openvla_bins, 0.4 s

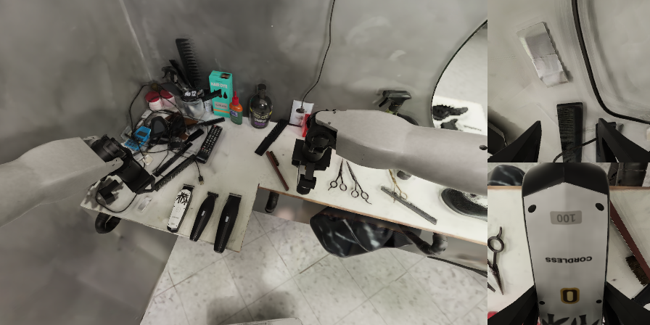R 196 10 748, 6 43 90, -96 -22 17, 50. L -312 72 772, 12 46 88, -72 -57 39, 48. Base. Head -5 56. Camera 726, 0 -56 -83

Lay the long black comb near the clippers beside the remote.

128 128 128 128 128 128 95 132 123 135 131 128 127 134 128 128 128 128 128
